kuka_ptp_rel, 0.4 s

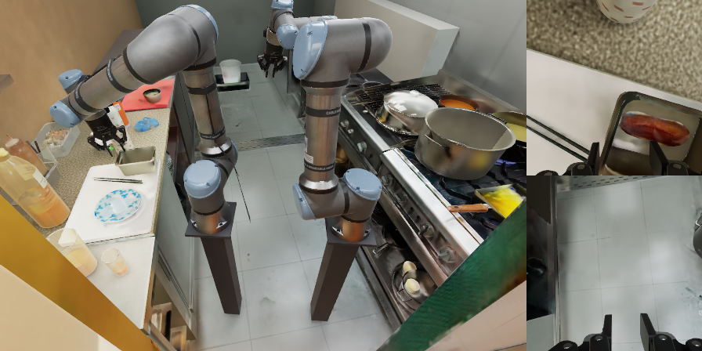R joints 104 -77 86 -117 -85 6, 602 67 306, 28 16 -95, 18 -98 -12, 28. L joints -9 -93 -115 -67 88 47, 213 667 141, 2 -9 -100, 54 -83 9, 47. Camera -593 0 800, 72 7 -69, 7 -100 -2

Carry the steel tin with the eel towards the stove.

R: GRIP(28.2)
L: PTP_REL {A1 0.55, A2 -0.94, A3 1.02, A4 -0.54, A5 -0.14, A6 9.26}
L: GRIP(47.1)
